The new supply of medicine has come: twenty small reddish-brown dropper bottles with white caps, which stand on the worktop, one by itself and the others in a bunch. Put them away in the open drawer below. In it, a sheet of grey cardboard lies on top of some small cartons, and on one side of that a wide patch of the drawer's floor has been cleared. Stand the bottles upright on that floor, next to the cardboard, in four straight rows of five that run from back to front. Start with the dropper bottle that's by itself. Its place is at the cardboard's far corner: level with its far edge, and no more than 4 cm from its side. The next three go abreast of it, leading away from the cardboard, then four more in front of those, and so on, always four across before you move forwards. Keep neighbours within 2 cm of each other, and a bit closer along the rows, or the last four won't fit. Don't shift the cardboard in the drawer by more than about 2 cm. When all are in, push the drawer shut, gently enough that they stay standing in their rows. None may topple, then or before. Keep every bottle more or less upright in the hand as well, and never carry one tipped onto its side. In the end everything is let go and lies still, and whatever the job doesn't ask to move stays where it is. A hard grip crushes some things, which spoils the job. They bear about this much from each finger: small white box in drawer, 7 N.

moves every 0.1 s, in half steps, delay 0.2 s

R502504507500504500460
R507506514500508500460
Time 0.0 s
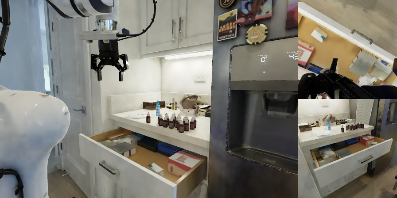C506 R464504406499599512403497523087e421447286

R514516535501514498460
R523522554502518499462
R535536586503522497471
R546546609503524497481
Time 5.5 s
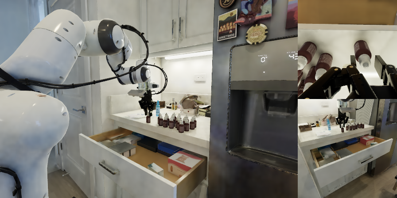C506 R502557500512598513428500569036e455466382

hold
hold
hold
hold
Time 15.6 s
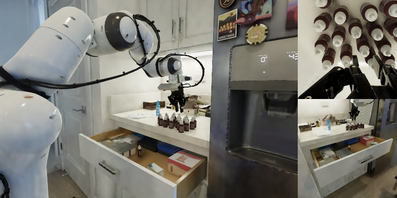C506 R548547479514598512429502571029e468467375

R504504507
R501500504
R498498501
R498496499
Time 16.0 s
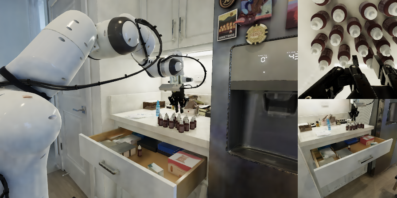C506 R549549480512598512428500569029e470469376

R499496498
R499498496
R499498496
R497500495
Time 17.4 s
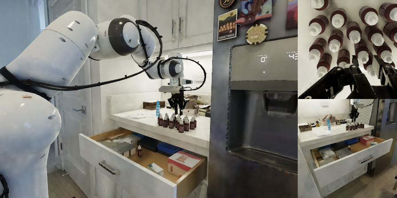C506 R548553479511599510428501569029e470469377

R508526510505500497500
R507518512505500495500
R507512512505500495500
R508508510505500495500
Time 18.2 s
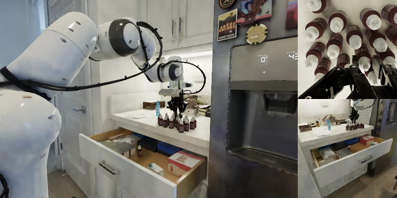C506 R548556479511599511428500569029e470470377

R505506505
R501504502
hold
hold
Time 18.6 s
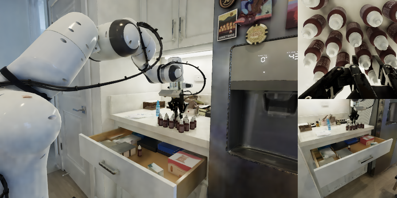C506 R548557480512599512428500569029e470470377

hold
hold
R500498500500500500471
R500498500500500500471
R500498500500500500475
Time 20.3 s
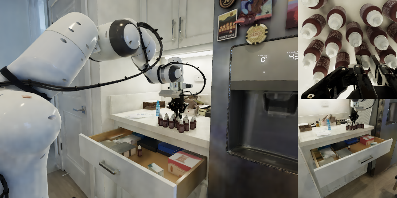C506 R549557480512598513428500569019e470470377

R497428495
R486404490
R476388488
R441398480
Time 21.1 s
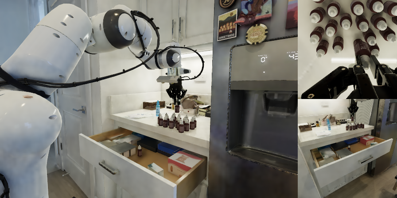C506 R541534482512598516426498568019e464462372

R307528441497504495490
R329570436498504493490
R351604436498506493490
R387642441498506493490
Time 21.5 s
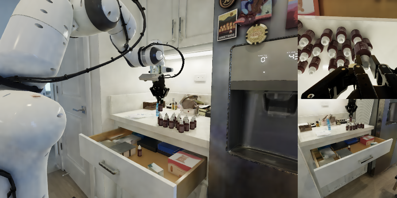C506 R513536480511598515426497567019e454452366

R416664449498506493490
R444678460500504494490
R462682471500504494490
R479672484500504494490
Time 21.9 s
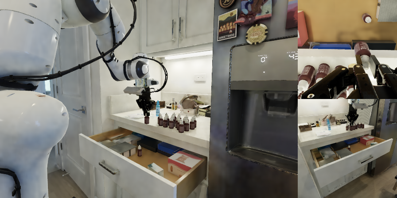C506 R497559474511598515427498568019e449450364

R489664493500502494490
R498640501500502494490
R503620505500502494490
R506596508500502494490
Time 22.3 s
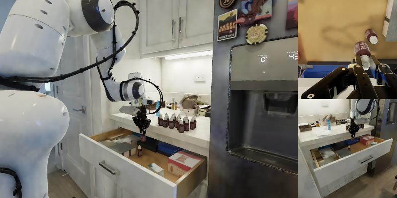C506 R494583471512598515427498568019e451455370

R506578510500502494490
R507562512500502494490
R508552517500502494490
R509544519500502494490
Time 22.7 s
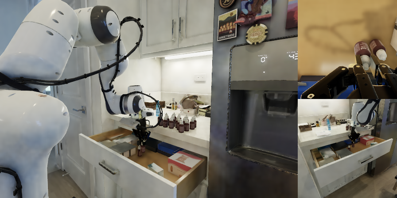C506 R493597471512598515427498569019e453461377

R509540519500502494490
R510534517500502494490
R510530517500502494490
R510522515500502494490
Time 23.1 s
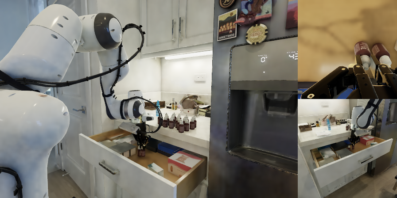C506 R494602471512598515427498569019e454464380

R509514513500502494490
R507510512
R506506510
R506506510
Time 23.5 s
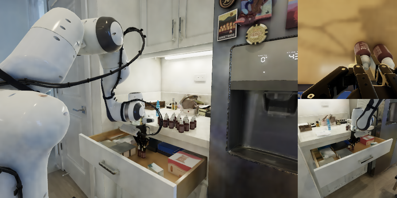C506 R494604472512598515428498569019e455465381

R506506510
R504506509
R502506507
R503504505
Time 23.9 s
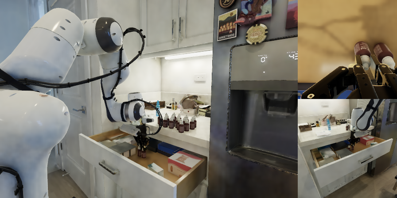C506 R495604473514598515428500569019e454466382

hold
hold
hold
hold
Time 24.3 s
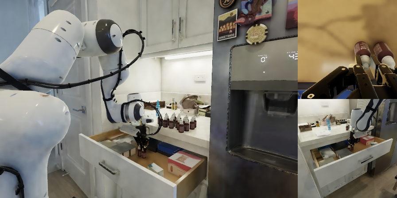C506 R495605474515598515428500570019e454467383

hold
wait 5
R499498498500500500514
R499498498500500500511
R499498498500500500511
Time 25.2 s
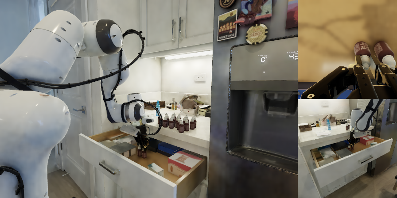C506 R495605474515598515428500570019e454467383

hold
hold
hold
hold
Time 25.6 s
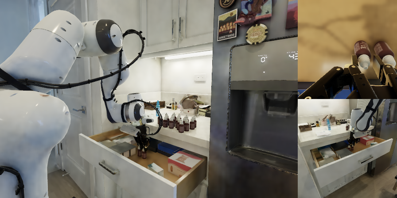C506 R495605474515598515428500569030e454466382

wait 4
R499490498
R499480498
R499454498
R497430495
R496390491
R496360484
R502330484493488502507
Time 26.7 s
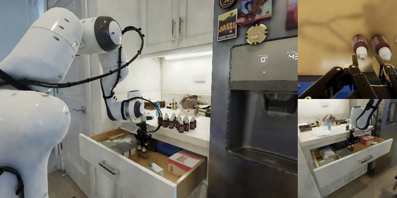C506 R496598475516597517428499570030e453463379

R507314481493474504507
R525310482493456504505
R543314487492444506500
R576338495492432506500
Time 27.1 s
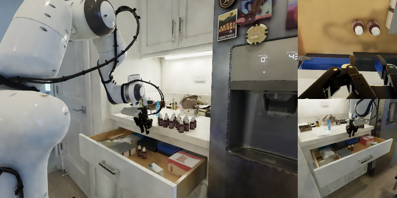C506 R498572475516597517423501564037e451454369

R600360504492424508500
R628410515494420509500
R651448525494418509500
R646486534496420509500
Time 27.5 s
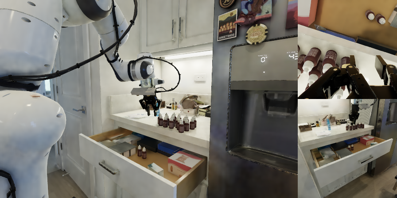C506 R513547473511598518406504535037e454449361

R637512545495424511500
R599532549497440512500
R568542549499452512500
R531534546501468511500
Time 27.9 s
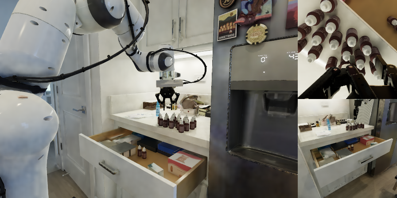C506 R535544472505599516400505501037e463455364

R509522537503480511500
R498508531503486511500
R494500523504490509500
R493500519504492509500
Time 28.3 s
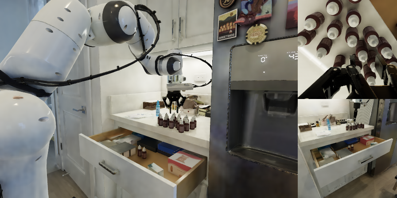C506 R539548475502599516400504491037e469461368

R493502517504492509500
R496504514502494509500
R501504511501496504500
R502504507
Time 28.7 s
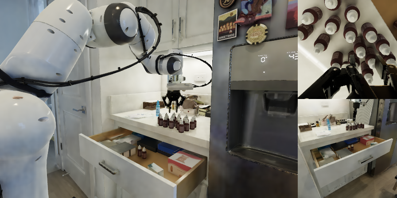C506 R538547476499599517401501488037e469462369

R501502504
hold
hold
R499496498
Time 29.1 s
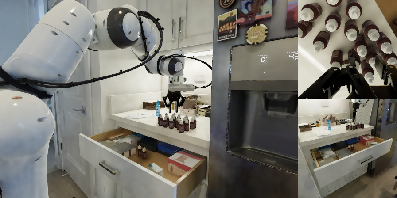C506 R539548478498598517401500487037e471464370

R499498496
R499498496
R499498496
R499498496
R499498496
R499498496
R499512496
R499526496
R499536498
R501542498
R503542503
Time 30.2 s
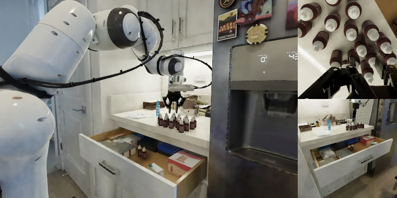C506 R538550477497599516401499487037e471464370

R509540506
R510534509
R510530509
R510522509505502497500
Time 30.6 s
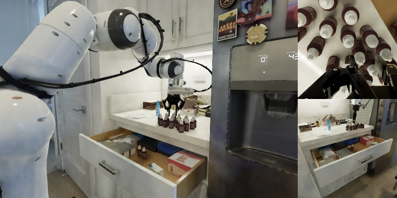C506 R537554476496599515401498487037e471465371

R510516509505502497500
R510512509505500497500
R510510509505500497500
R510510509505500497500
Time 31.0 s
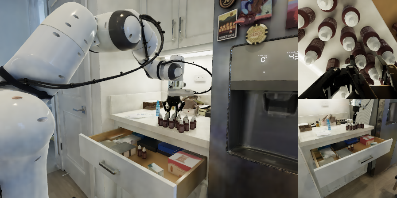C506 R537555476496599515401498487037e471465371

R508510508505500497500
R506510508
R505508505
R501504502
hold
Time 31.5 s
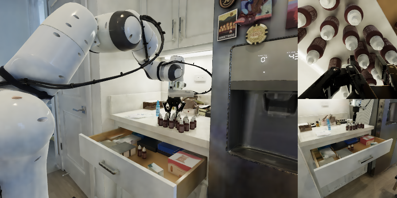C506 R538557477497599517401499487037e472466371

hold
hold
hold
R501498498500500500463
R501498498500500500463
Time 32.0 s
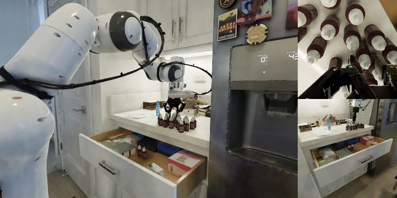C506 R539557478497598517401499487037e472466371

R501498498500500500467
R498498499500500500476
R498498499500500500481
R498498499500500500481
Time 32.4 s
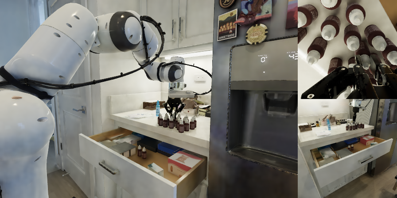C506 R539557478497598517401499487019e472466371

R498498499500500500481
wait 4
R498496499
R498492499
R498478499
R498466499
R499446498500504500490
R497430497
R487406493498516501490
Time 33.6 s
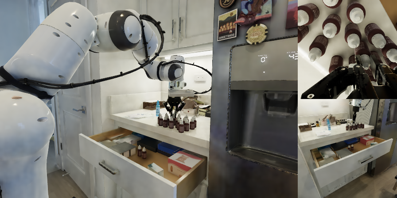C506 R539554478498598519401501487019e471464370

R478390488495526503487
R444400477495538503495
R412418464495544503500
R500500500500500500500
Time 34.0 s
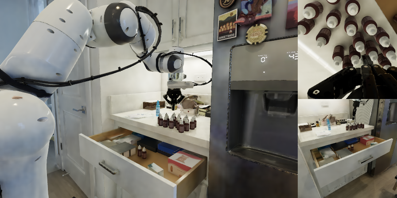C506 R538539478500598521400501495000e468460368

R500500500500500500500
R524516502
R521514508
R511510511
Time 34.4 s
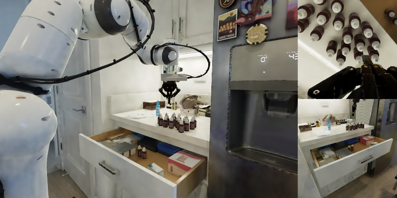C506 R533535477501598521400501500000e464456365

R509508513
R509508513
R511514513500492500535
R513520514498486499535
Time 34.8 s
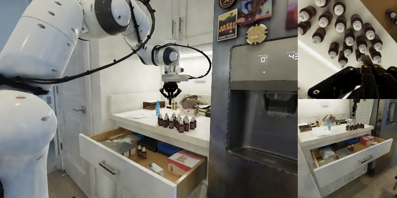C506 R534535477501598521400501500002e465457366

R519532515498476501532
R523544514496470501523
R529558514495466503514
R532568513495466503505
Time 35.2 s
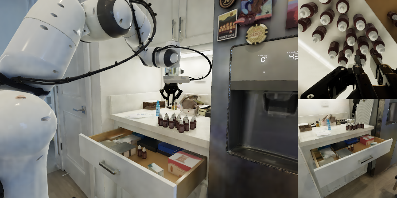C506 R535538478500598521400502491030e467459367

R530560512495472505500
R528548512495478505500
R518526511495486505500
R508508508497490503500
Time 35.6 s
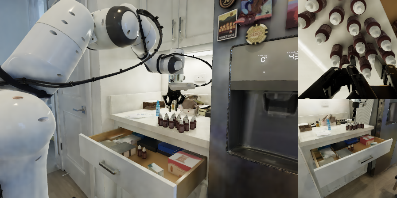C506 R540548479497598519403502476036e471464370

R503498505497494503500
R498494499497496503500
R499494498495498503500
R499498496495498505500
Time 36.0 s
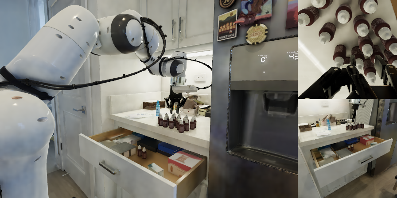C506 R541550481497598519404502473036e473467372

hold
R502502499
R504504499
R502504499
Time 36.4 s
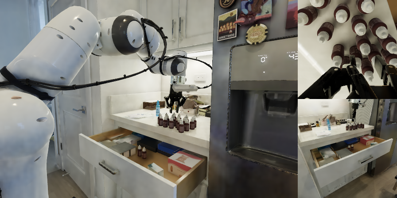C506 R541549480494598517404499472036e473468373

hold
hold
hold
hold
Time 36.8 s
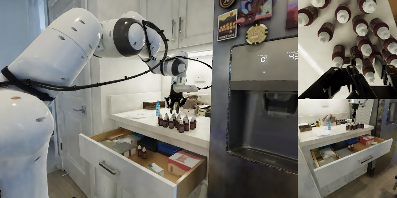C506 R541550480494598517404499472036e474469373

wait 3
R491506494
R485512488
R485524488501502498500
R487530488
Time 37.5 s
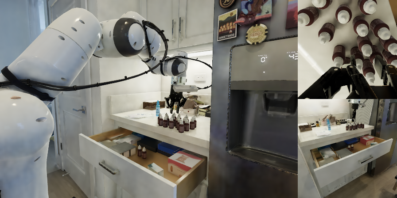C506 R541550480494598517404499472036e474469373

R490530491
R494526492
R495520495
R497516495
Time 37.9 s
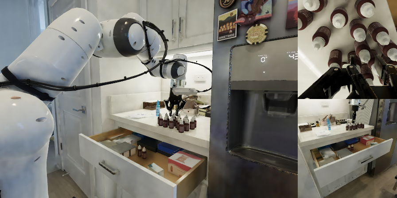C506 R540555479493599516404498472036e474469373

R499508498
R499504498
hold
hold
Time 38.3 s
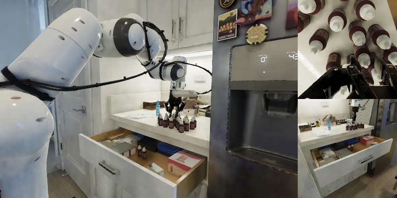C506 R539556479493599515404498472036e474469373

hold
hold
R497500495
R495498495
R497496495
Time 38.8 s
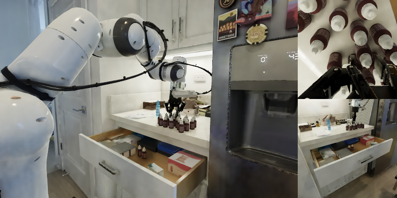C506 R540557479495598517404500472036e474468373

R499496498
hold
hold
R501504502
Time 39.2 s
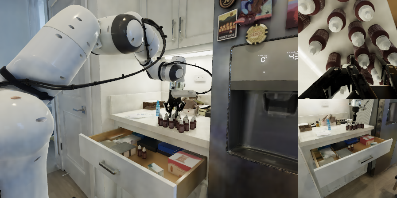C506 R539556478495598517404500472036e473467372

R501504502
R501502502
R503502503
R501502502
R501502504
R501502504
R501502504
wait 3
R501502502500500500464
R501502502500500500464
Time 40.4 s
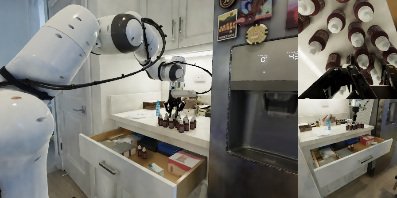C506 R539556478496598517404500473034e473467372

R501502502500500500468
R501502502500500500477
R501500502500500500481
R501500502500500500481
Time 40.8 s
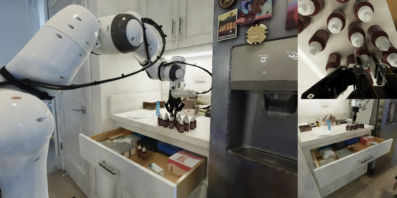C506 R539556478496598517404500473019e473467372

R501500502500500500481
hold
hold
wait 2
R500498500
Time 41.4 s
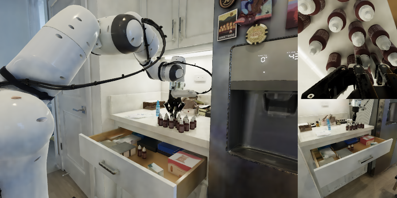C506 R539556479496598517404500473019e473467372

R500494500
R498482499
R499470498
R499450498
R496434493498504501490
R489408487498514501490
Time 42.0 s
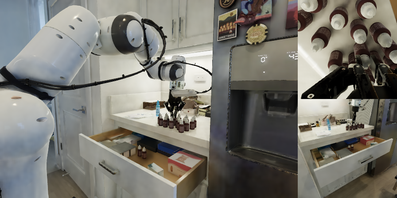C506 R540554480496598518404502473019e473467372

R482388483498522501490
R454386469498532501490
R428394458497538503490
R388428439497546503490
